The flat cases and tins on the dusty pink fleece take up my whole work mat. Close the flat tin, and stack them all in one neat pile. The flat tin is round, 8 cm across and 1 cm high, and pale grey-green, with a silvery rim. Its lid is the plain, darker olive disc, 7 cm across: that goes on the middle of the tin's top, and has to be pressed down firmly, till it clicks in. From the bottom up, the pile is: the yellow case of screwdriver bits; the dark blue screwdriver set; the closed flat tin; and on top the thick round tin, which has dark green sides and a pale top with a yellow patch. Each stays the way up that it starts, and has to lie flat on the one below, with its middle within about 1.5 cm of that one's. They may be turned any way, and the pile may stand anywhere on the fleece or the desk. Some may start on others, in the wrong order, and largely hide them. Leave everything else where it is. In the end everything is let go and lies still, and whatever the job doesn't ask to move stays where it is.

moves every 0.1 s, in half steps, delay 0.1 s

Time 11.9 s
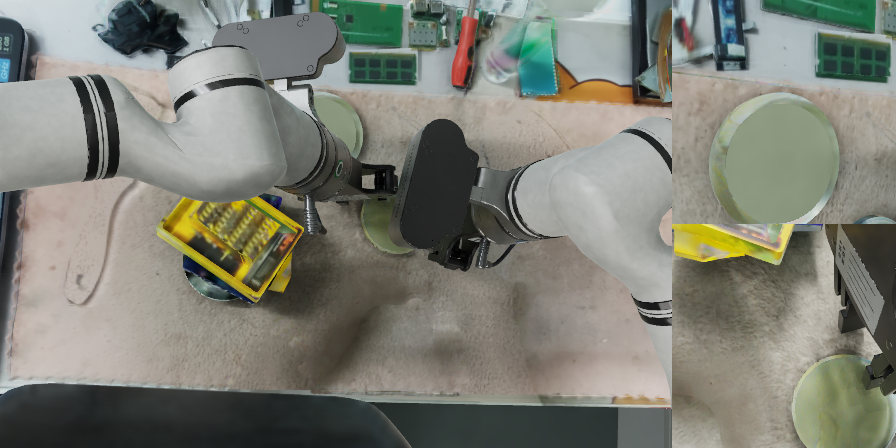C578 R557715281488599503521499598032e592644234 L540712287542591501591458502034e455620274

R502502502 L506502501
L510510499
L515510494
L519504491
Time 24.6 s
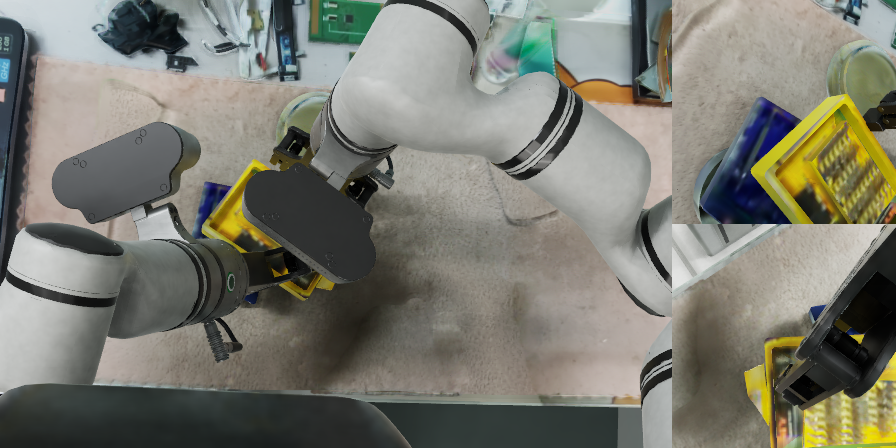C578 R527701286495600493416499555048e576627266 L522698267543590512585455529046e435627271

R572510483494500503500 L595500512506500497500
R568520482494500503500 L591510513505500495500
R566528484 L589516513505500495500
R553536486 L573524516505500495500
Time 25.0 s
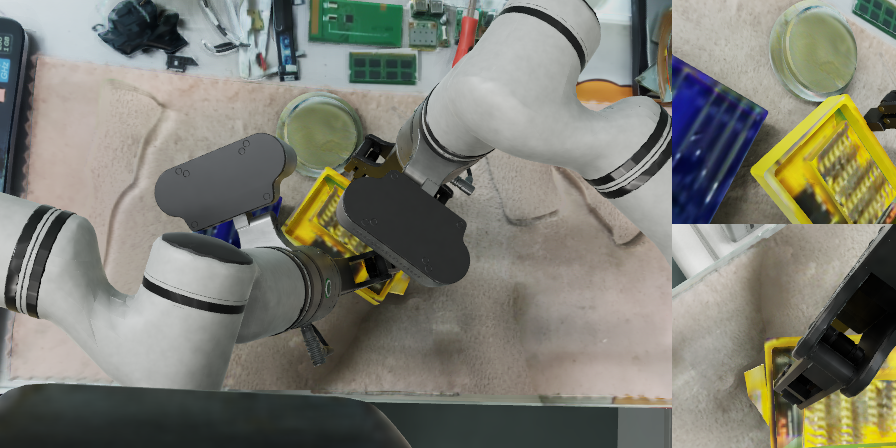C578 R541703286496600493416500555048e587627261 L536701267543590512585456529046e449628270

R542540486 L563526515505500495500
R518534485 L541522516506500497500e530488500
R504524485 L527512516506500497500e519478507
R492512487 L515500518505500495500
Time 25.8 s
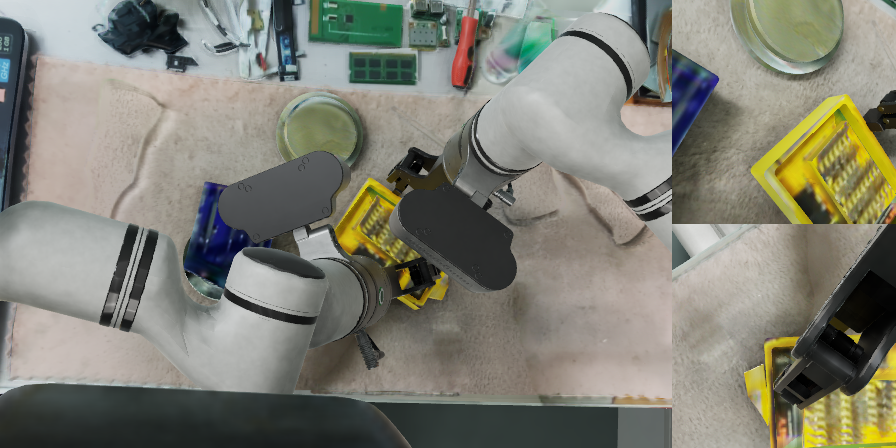C578 R553711285496600492417501555048e593629254 L548709266543589513585455529046e460628268

R486500488 L509490519
R486500488 L509490519
R486500488 L509490519
R486500488 L509490519
R486500488 L509490519
R486500488 L509490519
R486500488 L509490519
R486500488 L509490519
R484508490 L507496521
R485514492 L505504523
R485514492 L507504523
R486508490 L507500521e506476513
R493504495 L503500508e506476513
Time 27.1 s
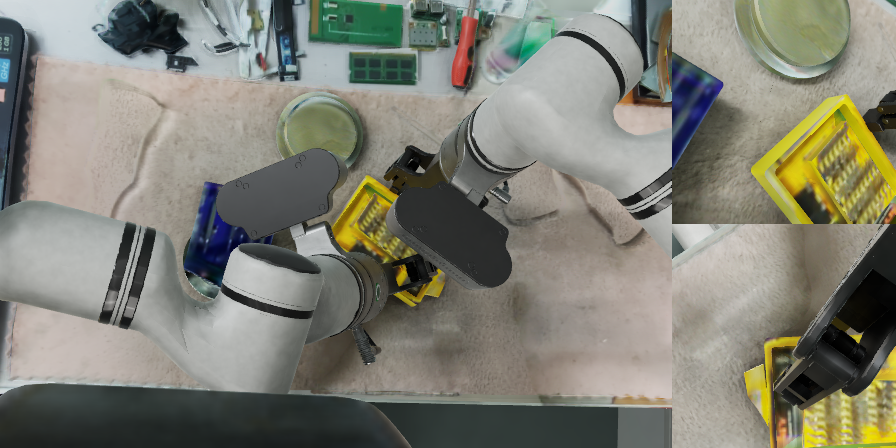C578 R552713286496600492417501555048e593630254 L547711267543589513584455529046e460628268

R498502502 L498500500
R501500506 L495500497
R504498512 L493500493
R504490514 L491492491e501482510
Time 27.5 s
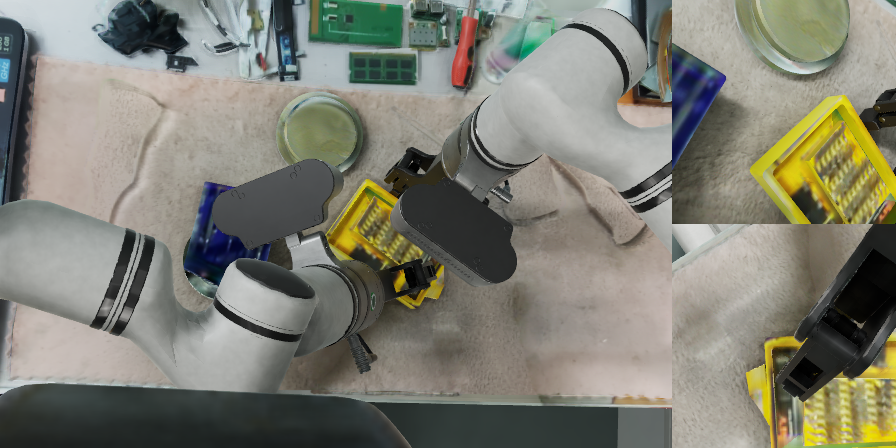C578 R553714286494599490416501555048e593630254 L547711266545588515584453528046e460626269

R502484514 L493486493e504474514
R497472508500510502495 L488478504502504500495
R494464503500524500495 L481476509500506500495
R485448496502534500500 L460474520500508502500
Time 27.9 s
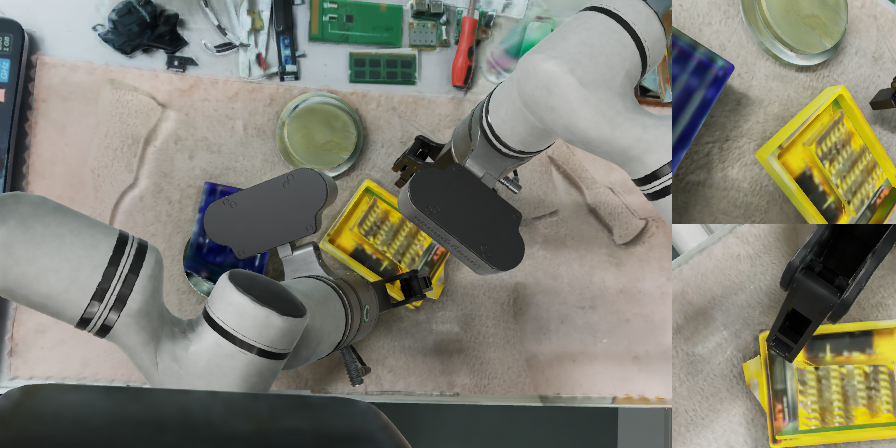C578 R554710288493599490420500560046e593628255 L545708264545588514584453526043e458622272

R479434493502540502500 L449472526500508500500
R465428485500546502500 L434474532500508500500
R456426478500548500500 L424480533500510500500
R437438471500546502500 L418484534500510500500
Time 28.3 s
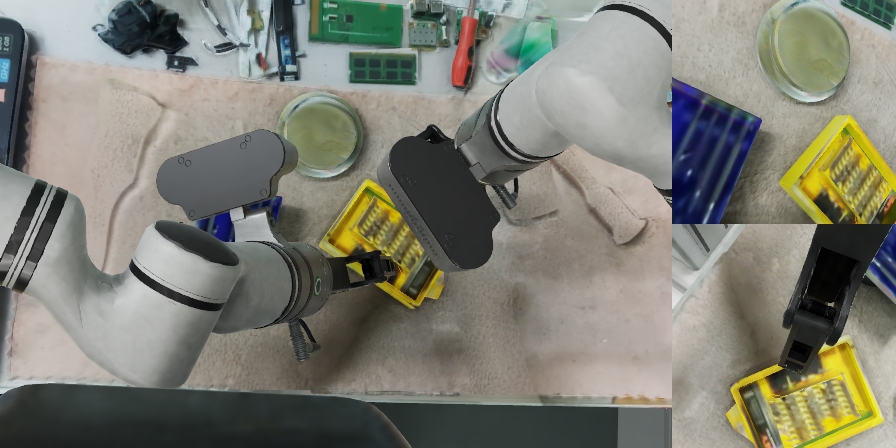C578 R549697285491599494445500583045e593627256 L534703268546588510586453519041e447616276

R426452466500546502500 L418488534500508500500
R418478461500546502500 L418490534500508500500
R413498460502546502500 L418492534500508500500e411478489
R422530463502546500500e453526507 L418496534500508500500e415484482
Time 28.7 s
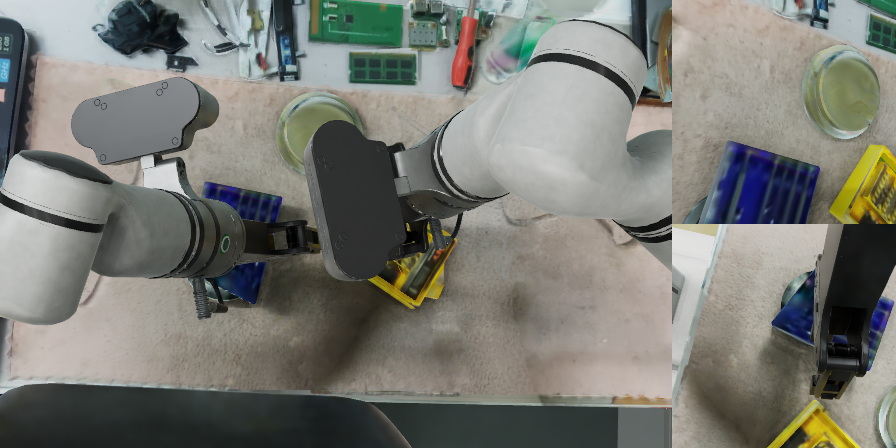C578 R534690278489599498480500598045e586629259 L518700273547588506588453511041e430609278

R426550466500546502500e457530496 L420500532498508500500
R448556479500542502500 L427502529498506500500
R463560485500538502500 L435504528498504500500
R481546493500530502500 L456506518e461502481
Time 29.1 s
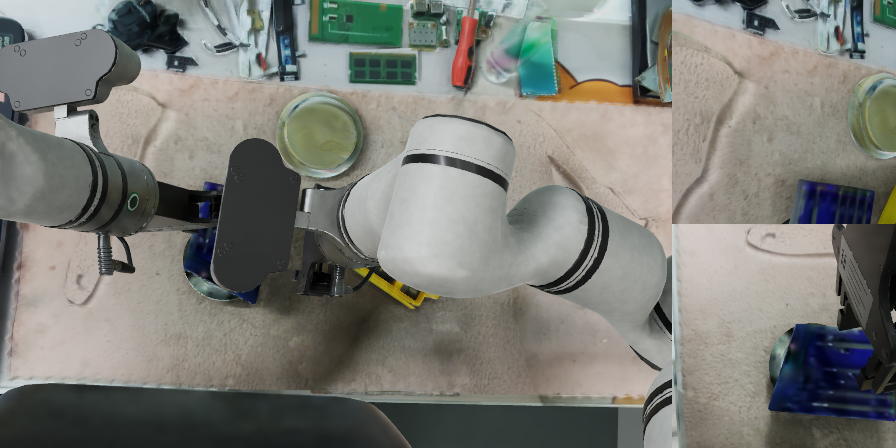C578 R523700273489599502514499599045e578636258 L504701278547588502588453504041e416605274

R487530494500520502500 L474506516500500500500e473516484
R496512499500510502500 L489502506
R496504499
hold
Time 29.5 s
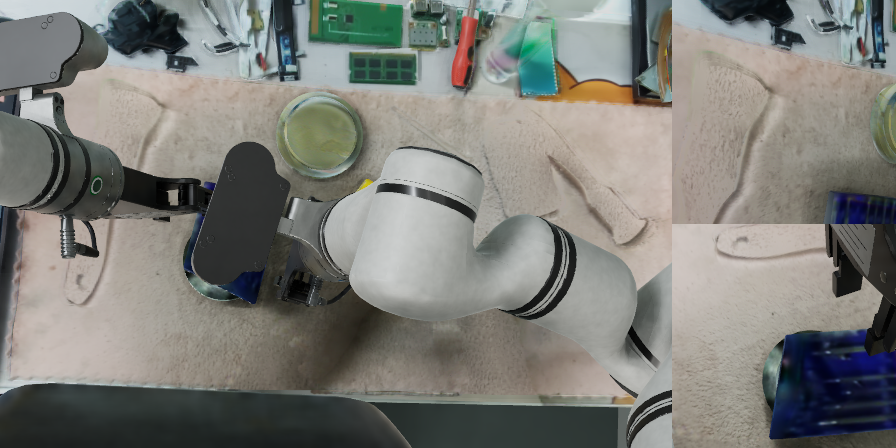C578 R521705272489599504526499597045e577640254 L499702280547588501588453503041e412606272

hold
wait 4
R496512499500498500500 L517516493500498500500
R493526497500496500500 L532534487500496500500
R492524497 L528530484
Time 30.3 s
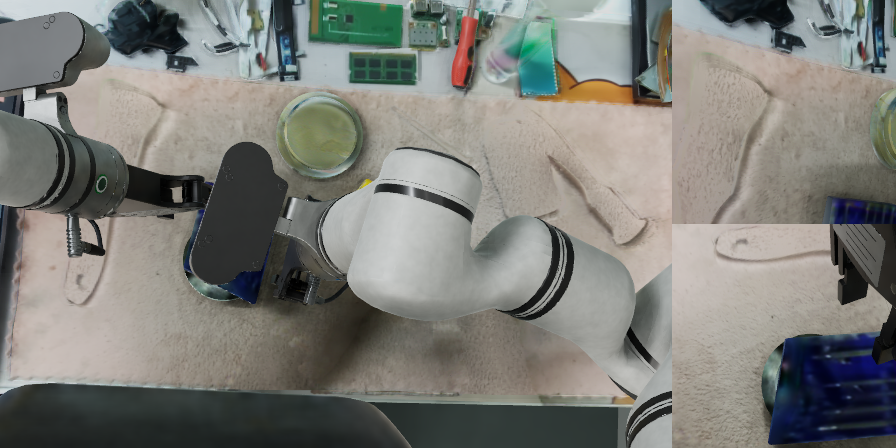C578 R520707272488599504525499597045e577641254 L501703281547588503588453505041e413607272

R492514499 L515518490
R490506501 L508510497e503522495
R490504501 L509506495e503522495
R486502504 L514502496
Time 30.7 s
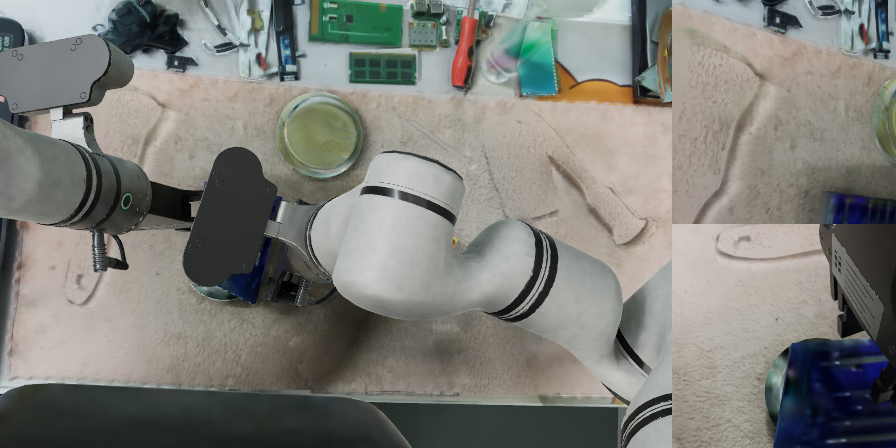C578 R519709272488599503525500597045e576642253 L504707279547588502588453505041e415612272

R484500502e490490518 L518502495
R484498502e490488518 L518500495
R480496505 L523494493
R479494505 L523488493
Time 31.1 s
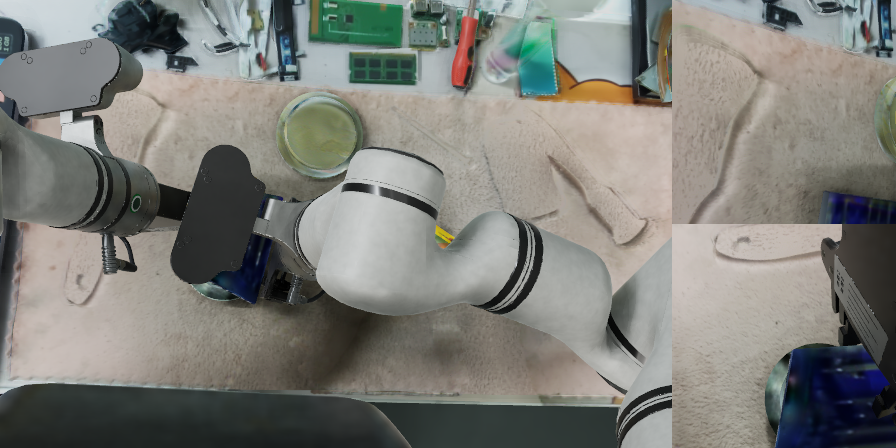C578 R518710272490599503525500597045e574640255 L504708279545589503589455505041e417613272

R478490503 L523484493
R490484503503502504500 L533476493499504494500
R500478502503504506500 L546468493499508494500
R524478501501510506500e538490495 L570470494499514494500
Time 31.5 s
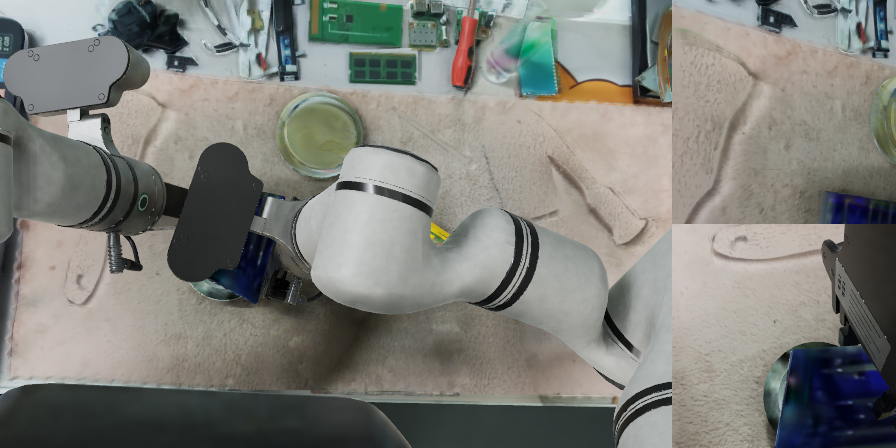C578 R518709272491600503526499597045e574640256 L505707279544590503590456505041e418613273

R546482497501514506500e554490484 L592474491499516492500
R564488497501518504500 L610478490497520492500e581516514
R572494496501522504500 L618484489497524492500e594522511
R578500495501522504500 L623490484497522492500
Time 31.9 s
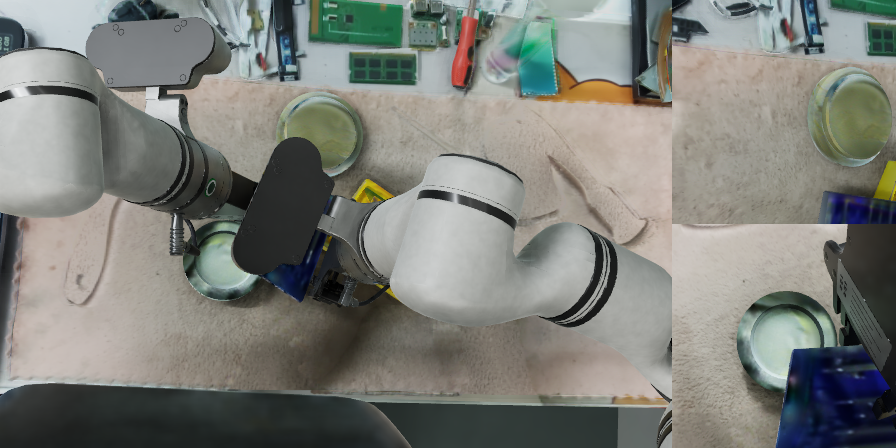C578 R532706272492600505537499593045e585638251 L519704280544590497590456493042e432613277

R576504495501522506500 L623494484497522494500
R564506499503518506500 L609498484497520494500
R554508498503516506500 L596500482495516495500
R531506502503510506500 L570500480495512495500
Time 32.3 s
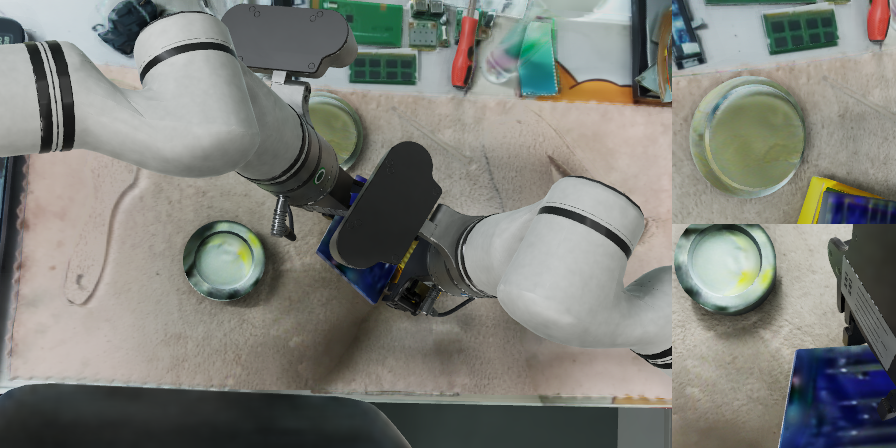C578 R549707270493600506550499586045e598637240 L538705281544590491587456480042e451615276

R514504502501506504500 L552498480497508494500
R495500507503502506500 L532498481
R487498508503500506500e499506492 L522494483
R483496509503500506500 L518494485
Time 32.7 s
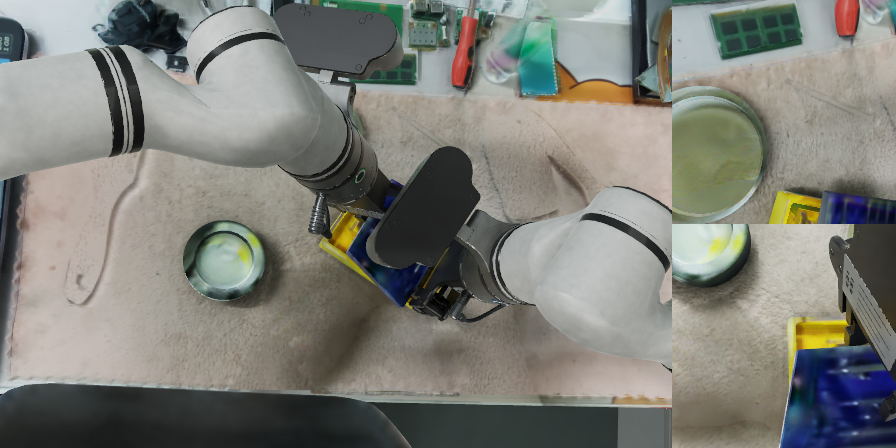C578 R555709269493600505554499584045e602636235 L544706280544589489586455476042e459617274

R481496509503500506500 L516494486
R483496509503500506500 L518492483
R483496509503500506500 L518492483
R483496509503498506500 L518492483
R483496509503498506500 L518492483
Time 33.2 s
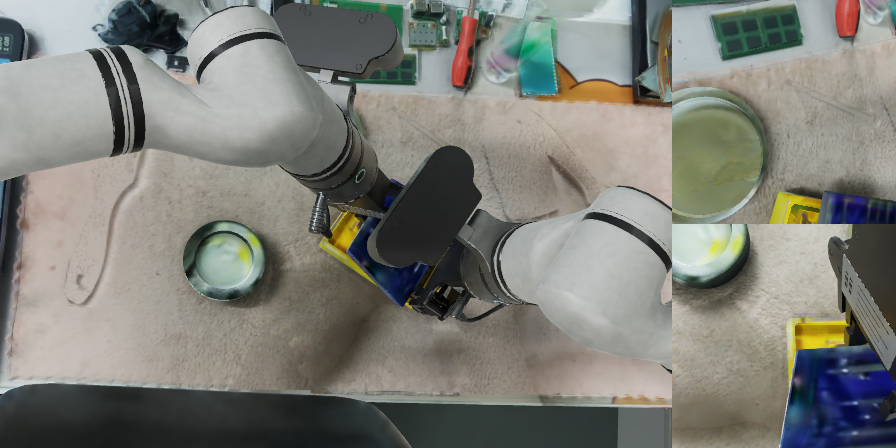C578 R555709269493600505554499584045e602636234 L544706281544589489586455476042e459617274

R483496509503500506500 L518492483
R483496509503500506500 L516492484
R483496509503500506500 L516492484
R481496509505500505500 L516494486
R481494511505498505500 L516494486
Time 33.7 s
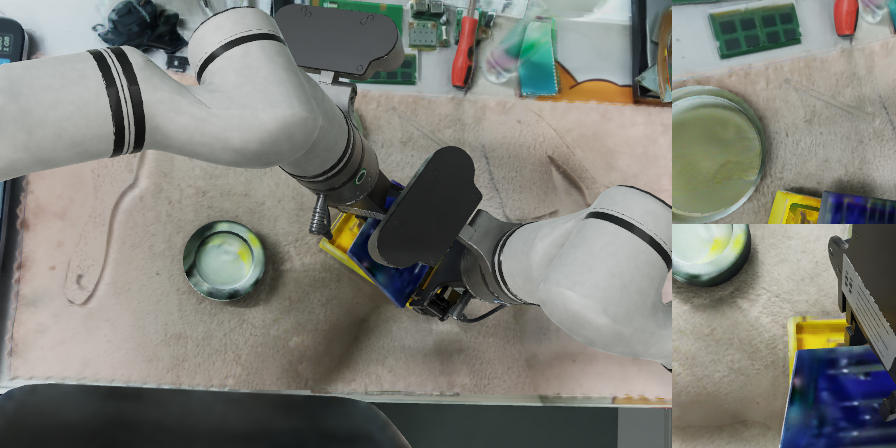C578 R555709269493600505554500584045e602636234 L544706280544589489586455476042e459617274

R481494511505498505500 L516494486
R481496509 L516494486
R481496509 L516494486
R481496509 L516492484
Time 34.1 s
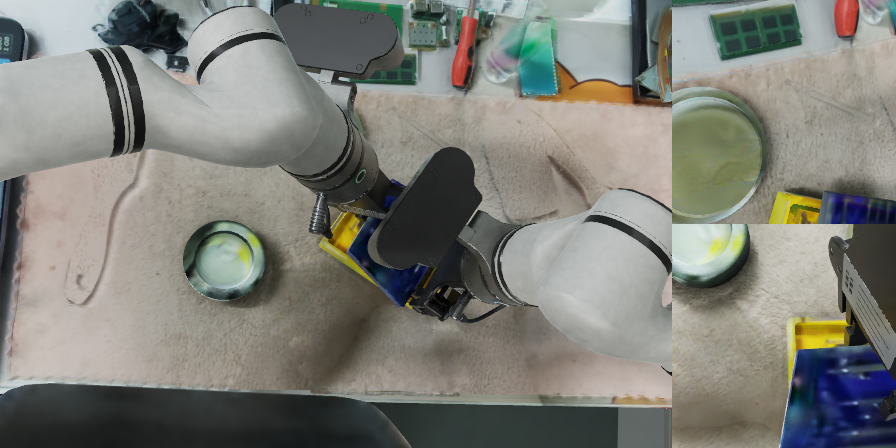C578 R555709269493600506554499584045e602637234 L544706281544589489586455476042e459617274

R483496509 L516492484
R479502505 L513500480
R474508502 L509506477
R475508506503500506500 L507508481
R477504509503500506500 L512504484
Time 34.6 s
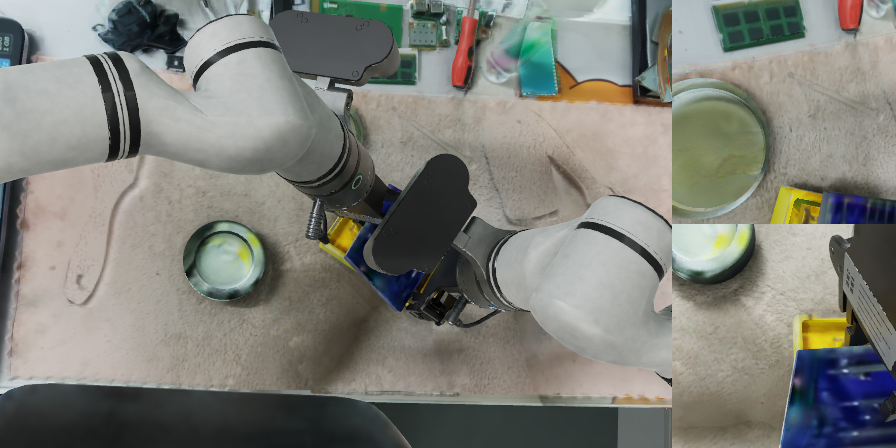C578 R554710268493600505554499584045e601637233 L544707279544589489586455476042e458618274

R489500510503498506500 L505504495
R499498504503498506500 L498506502
R503496504 L495502507
R508498501 L493500509e497492505
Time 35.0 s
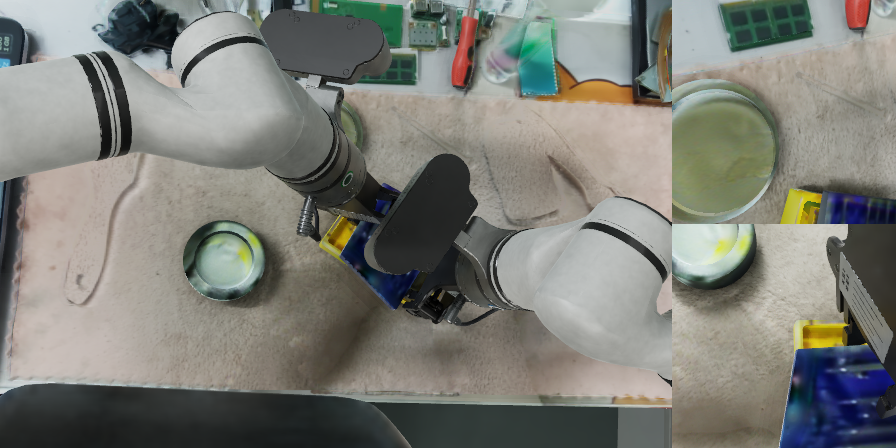C578 R554711269490599507554500584045e602637232 L543708280545589488585453476042e457619274

R510492497 L489492510e495486507
R511486492 L490486512
R502474502500492500489 L486490512500496502493
R497466510500484498489 L480496517500492502493
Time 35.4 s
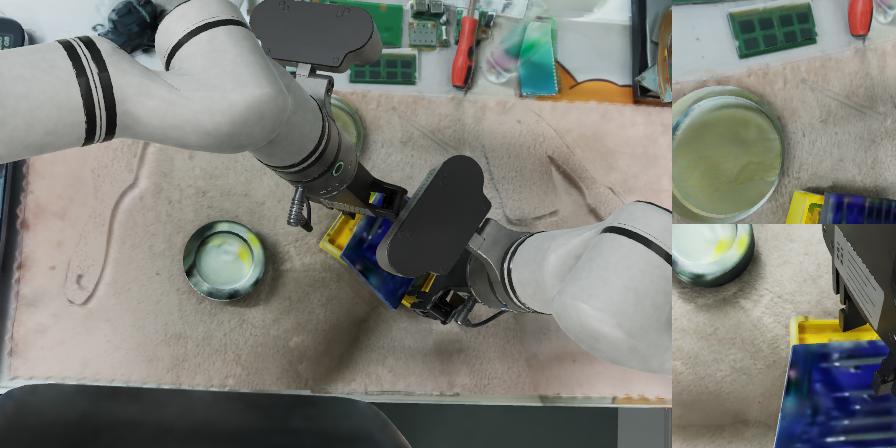C578 R555709269489599507553500584045e604636231 L541707281546588488585453476041e455617275

R483458539502474500492 L468500529501488504500
R474456558500470500500 L457502539501484504500
R465464582500466500500 L448502546501482504500
R457476593502464500500 L444502549501482504500
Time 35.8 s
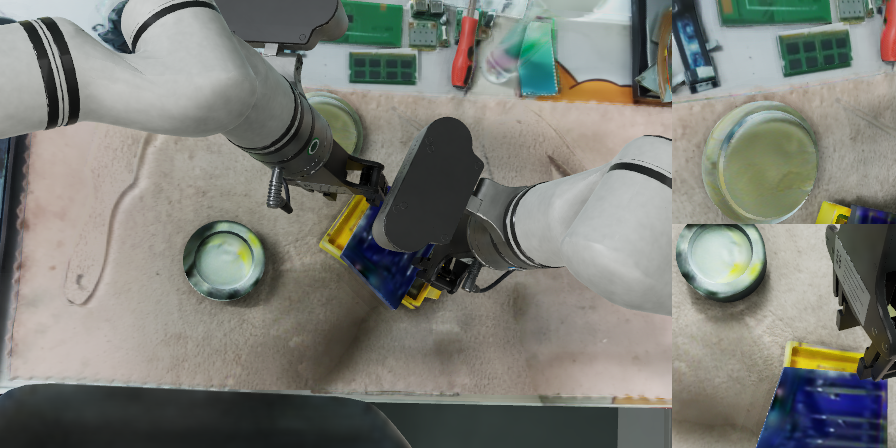C578 R552701277489599504536500593034e601631243 L535706287545589491588454485035e450615277

R452496598502466500500 L443502551503482504500
R449510596500464500500 L443502551503482504500
R459528577500466500500 L448502546501482504500
R465538562500472502500 L455500541501484504500
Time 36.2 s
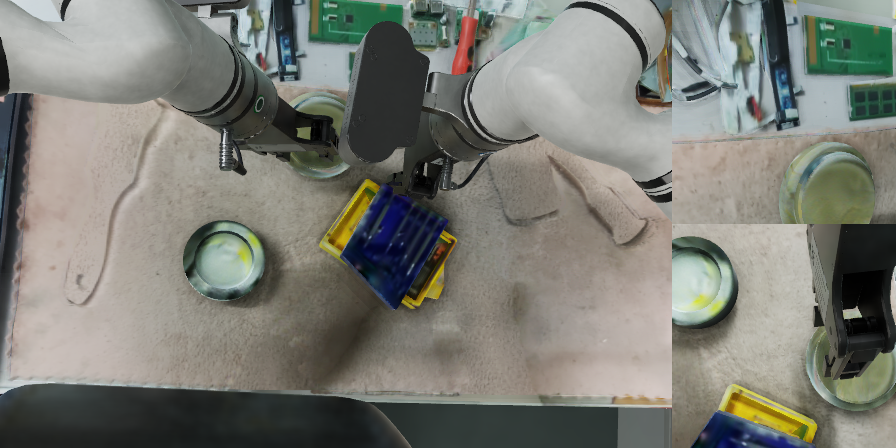C578 R544702296489599502511499599034e591626258 L524706297544590497590456496035e442614278

R479536533500480500500 L469502525500490502500
R484526518500486500500 L478502517500492502500
R493514505500492500500 L489502508
R496504503 L497500505
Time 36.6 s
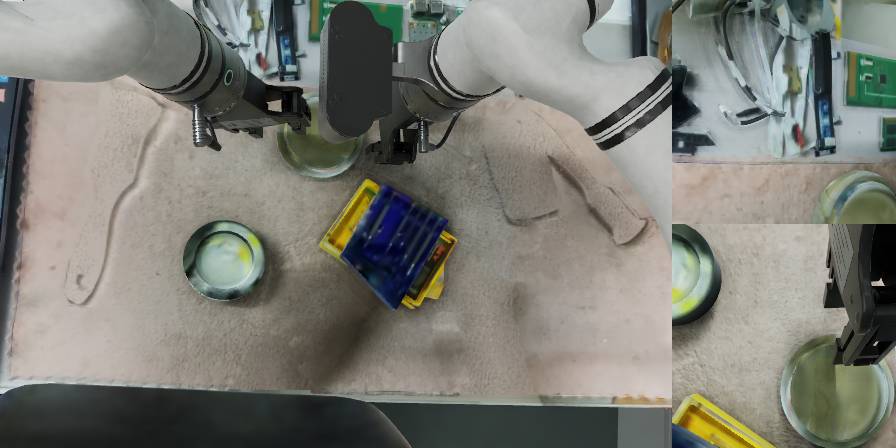C578 R541708303488599500498500600034e585626263 L518706301542591500591458503035e438613278

hold
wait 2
R500512498 L518518501
R500524498 L538532500
R497524496 L537528491
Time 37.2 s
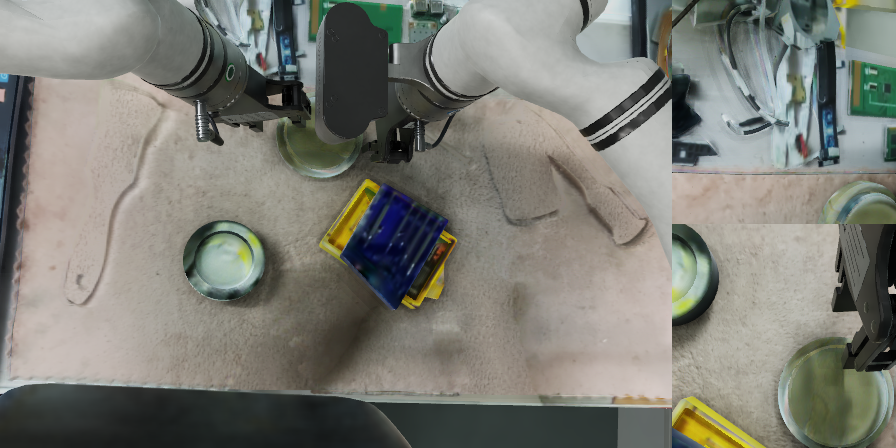C578 R540710303488599501497499600034e584626263 L520708303542591502591458504035e440614278

R495516497 L521516491
R492508499 L512508498
R492504499 L514504496
R490502499 L516500496
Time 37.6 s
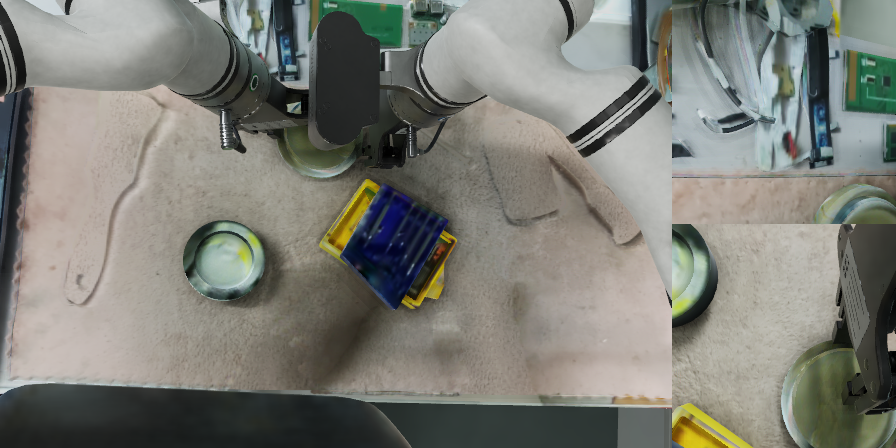C578 R539713302488599500497499600034e583628262 L523711302542591501591458504035e445616277

R486500500 L518500495
R488500500 L518500495
R484500500 L521498495
R484496500 L521494495
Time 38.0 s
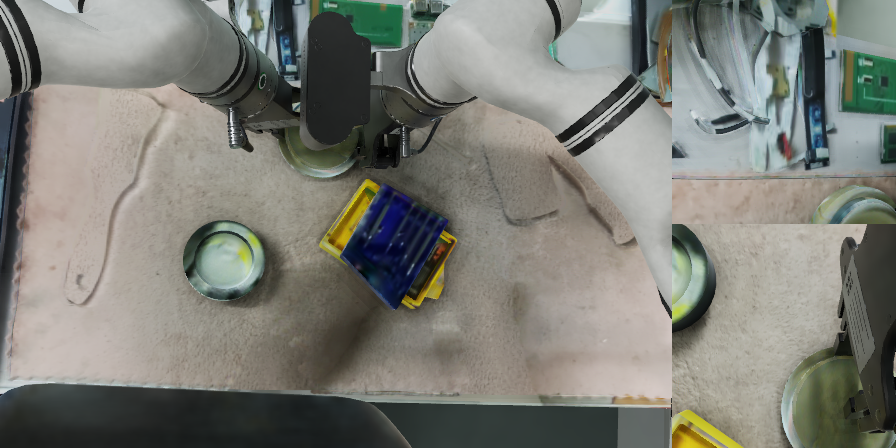C578 R538713303490599500498499600034e582628263 L524711303541591501591459504035e447616277

R484492500 L519490493
R486478498 L519476491
R486466498501496504500 L519462491501498496500
R489444496501492506500 L521440489501494496500
